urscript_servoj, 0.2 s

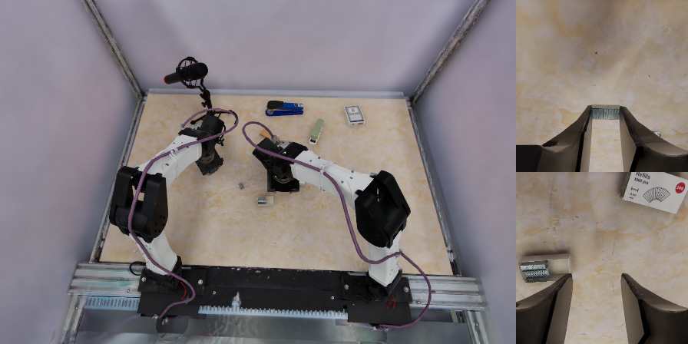R joints 47 115 91 -56 17 45, 291 -27 66, 32 -6 -95, 0 -100 6, 45. L joints -16 104 74 -45 -16 -49, 361 223 61, 31 19 -93, 57 -82 2, 24. Camera -88 31 913, 46 3 -89, 4 -100 -1
servoj([0.8285, 2.0018, 1.5838, -0.9703, 0.3040, 0.7837]) # right
rq_move(126) # right
servoj([-0.2817, 1.8083, 1.2978, -0.7915, -0.2734, -0.8591]) # left
rq_move(186) # left

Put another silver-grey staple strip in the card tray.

servoj([0.7436, 1.8747, 1.4097, -0.8559, 0.2536, 0.6360]) # right
rq_move(109) # right
servoj([-0.3914, 1.7191, 1.1971, -0.8159, -0.2722, -0.8578]) # left
rq_move(199) # left
